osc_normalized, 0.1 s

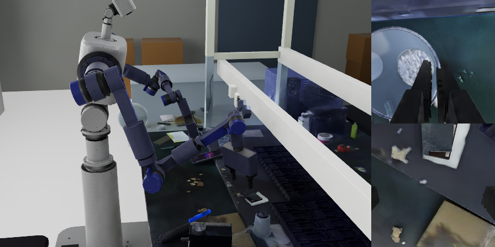R 530 -358 99, 18 10 -98, 51 -86 1, 82. L 445 235 34, 34 13 -93, 0 -99 -14, 4. Camera 122 -1766 869, 12 93 -34, 99 -13 0

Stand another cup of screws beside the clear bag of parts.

[0.000, 0.000, 0.000, 0.000, 0.000, 0.000, -0.99, 0.084, 0.019, 0.076, 0.000, 0.000, 0.000, 1.00]
